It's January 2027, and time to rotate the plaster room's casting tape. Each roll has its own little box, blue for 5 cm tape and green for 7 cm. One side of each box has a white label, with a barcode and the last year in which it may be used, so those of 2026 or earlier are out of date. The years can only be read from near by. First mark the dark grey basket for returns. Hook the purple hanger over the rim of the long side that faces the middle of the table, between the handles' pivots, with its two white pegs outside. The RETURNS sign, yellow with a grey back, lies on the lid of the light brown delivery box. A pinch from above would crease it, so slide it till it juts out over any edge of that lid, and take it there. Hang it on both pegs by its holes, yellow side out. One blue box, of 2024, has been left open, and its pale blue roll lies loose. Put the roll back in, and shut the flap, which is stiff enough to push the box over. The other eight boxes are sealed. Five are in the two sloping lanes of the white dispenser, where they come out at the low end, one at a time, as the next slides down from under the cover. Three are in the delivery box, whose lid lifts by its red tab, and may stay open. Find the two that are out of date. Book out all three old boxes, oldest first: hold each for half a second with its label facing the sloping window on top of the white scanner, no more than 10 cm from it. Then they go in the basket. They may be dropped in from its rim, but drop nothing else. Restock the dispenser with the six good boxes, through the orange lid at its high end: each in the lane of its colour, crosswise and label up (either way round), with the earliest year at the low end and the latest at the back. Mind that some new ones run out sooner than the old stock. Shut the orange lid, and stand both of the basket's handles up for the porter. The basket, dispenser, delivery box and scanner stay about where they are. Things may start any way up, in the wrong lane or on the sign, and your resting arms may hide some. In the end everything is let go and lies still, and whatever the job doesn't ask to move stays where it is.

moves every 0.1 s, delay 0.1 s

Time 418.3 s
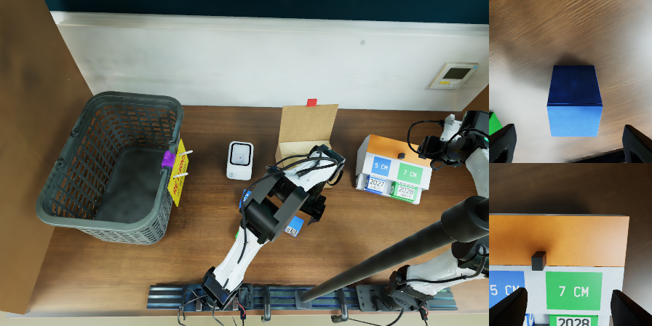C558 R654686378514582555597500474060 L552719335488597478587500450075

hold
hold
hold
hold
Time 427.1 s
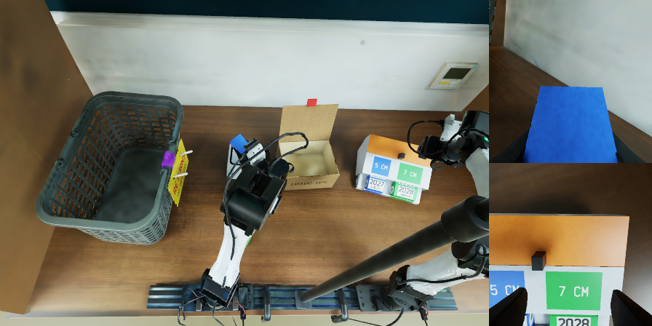C558 R654686378514582555597500474060 L505697389440502580577475559042

L498507498
L499503498
L499502498
L499502499
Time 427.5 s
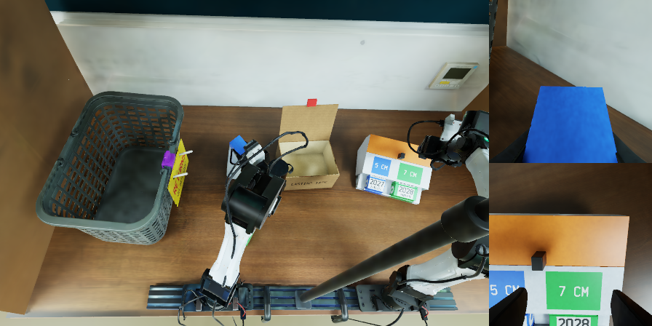C558 R654686378514582555597500474060 L504699388439503579577477560042

hold
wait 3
L499492501499501501500
L497483502498502502500
L493465505496504503500
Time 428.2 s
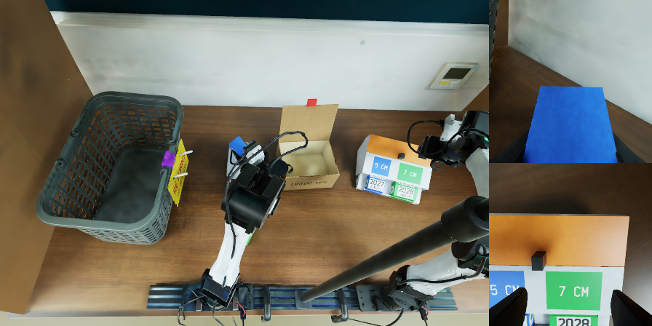C558 R654686378514582555597500474060 L504700388439504579577481561042

L490445508497506502500
L486428511498509502500
L483421514498511502500
L479418516497511503500
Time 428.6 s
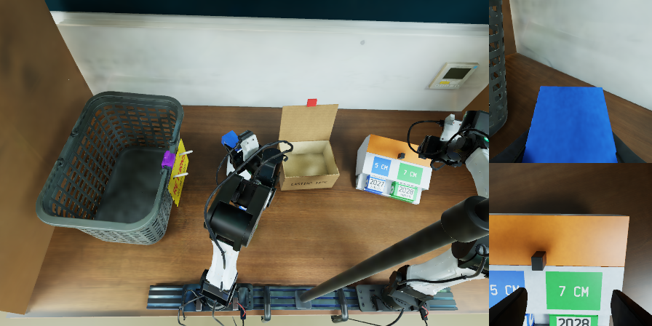C558 R654686378514582555597500474060 L497691388439512579579496561042

L477415517497512503500
L472419514496512503500
L467422512495512503500
L463427508494512502500
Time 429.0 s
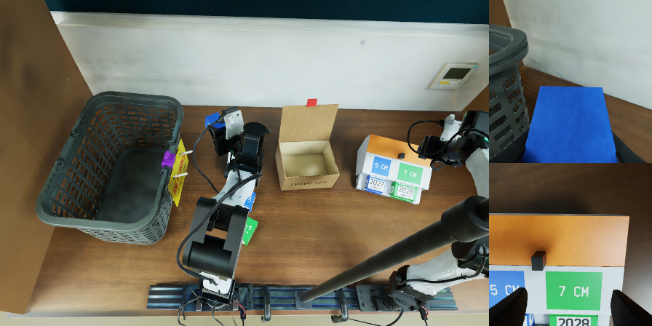C558 R654686378514582555597500474060 L484673391442521579582511557042

L460430505494511502500
L465438502496511502500
L470446501498511502500
L473453499497510502500
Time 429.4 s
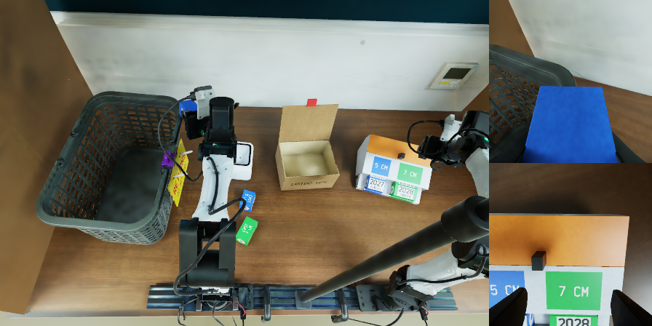C558 R654686378514582555597500474060 L466660391445533576583522551042

L486460500501509501500
L484463499501508501500
L479470496498508501500
L469469493497507502500
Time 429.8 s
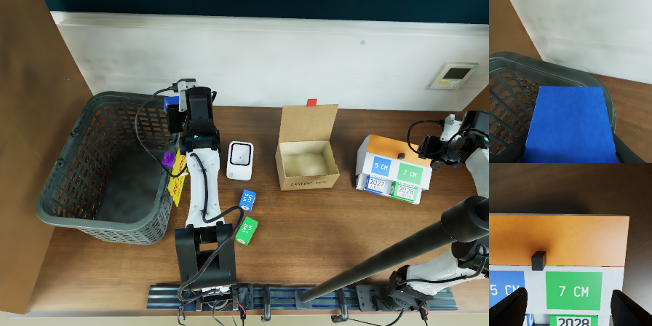C558 R654686378514582555597500474060 L456656389447540575585527545042

L480470498500507502500
L482479498498508501500
L479487496496508501500
L470489493495507501500
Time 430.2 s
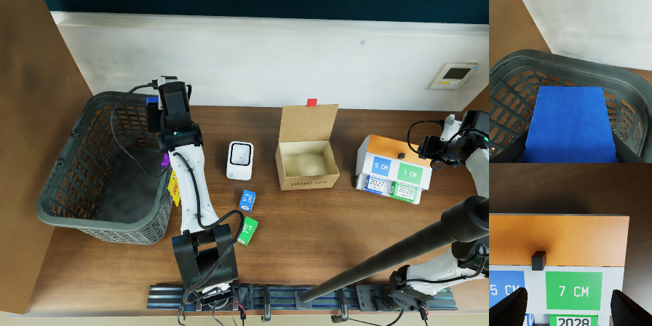C558 R654686378514582555597500474060 L447653386448545573586531542042

L481485498498507501500
L484488497498509501500
L482492493497509501500
L474496488496508501500
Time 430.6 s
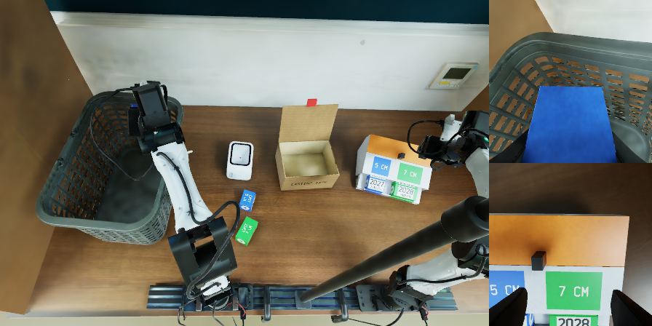C558 R654686378514582555597500474060 L437656382450553569587534537042

L483492495499508502500
L487495495499509502500
L487499492498509501500
L481506486496509501500
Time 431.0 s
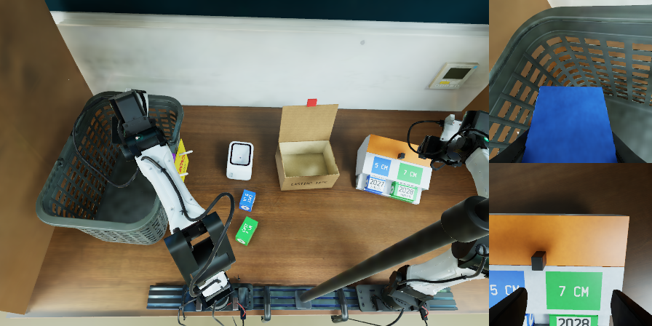C558 R654686378514582555597500474060 L428660376452558566588537531042

L488504492498508500500
L492512493497509499500
L494521492495509498500
L493526490494508498500
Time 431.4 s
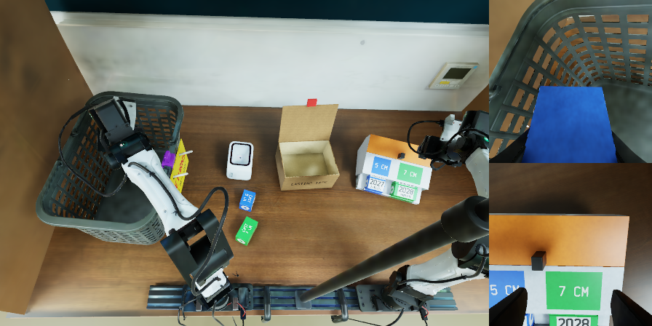C558 R654686378514582555597500474060 L420664370455562564589539526042

L495533493493507496500
L497535496493507495500
L499532498495506495500
L500534500494505495500
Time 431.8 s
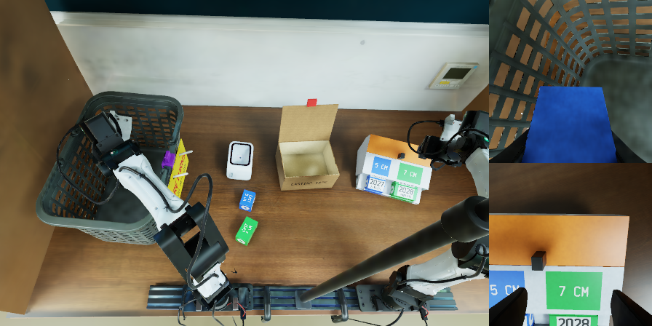C558 R654686378514582555597500474060 L416675366459570559591537519042

L500535503494504494500
L500531505495503495500
L499534504494503494500
L498535504494502494500
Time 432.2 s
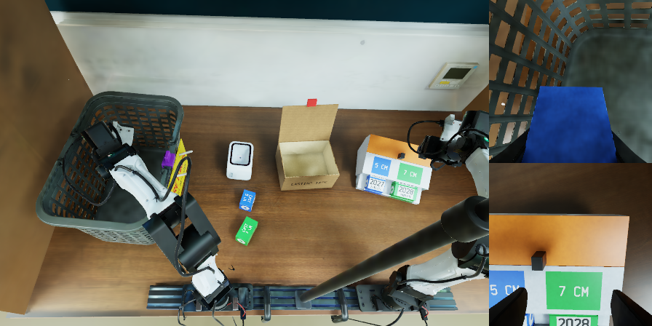C558 R654686378514582555597500474060 L415687366464576554593534514042

L497531504495502495500
L497533503494501495500
L496534502494501495500
L496529503495501496500
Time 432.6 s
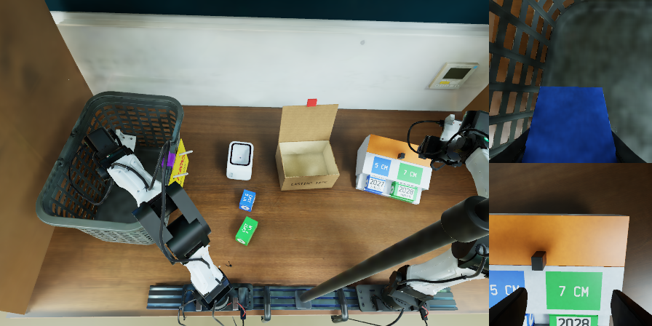C558 R654686378514582555597500474060 L415699366470583547595529510042

L495525503495500497500
L494520503496500498500
L494510504
L494500505
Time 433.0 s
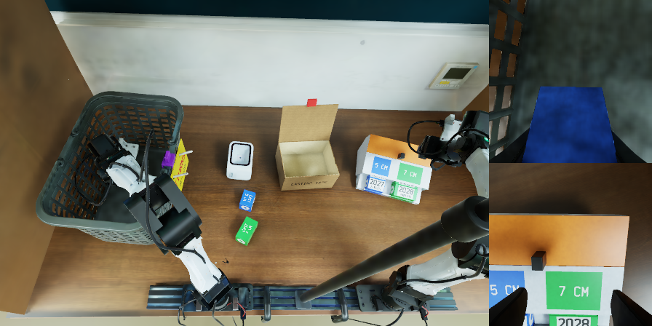C558 R654686378514582555597500474060 L414712365476589539597523507042

L494491507
L494489507502500502500
L494490507502500502500
L496493505
